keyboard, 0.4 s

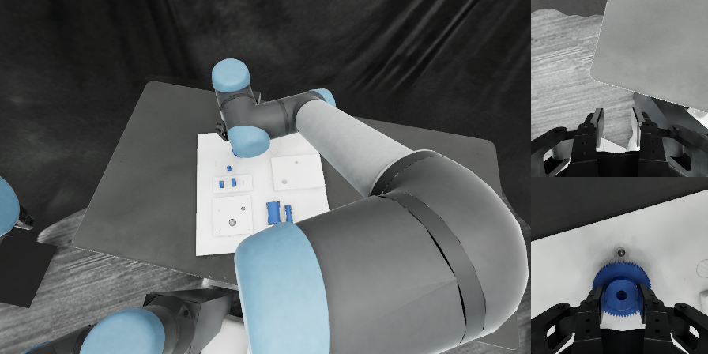R -73 707 390, -1 100 0, 98 1 -18, 31. L -468 490 105, 0 100 0, 100 0 9, 29. Camera 758, 0 93 37, 100 0 0

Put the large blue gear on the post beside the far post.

R> f7 s1 x31
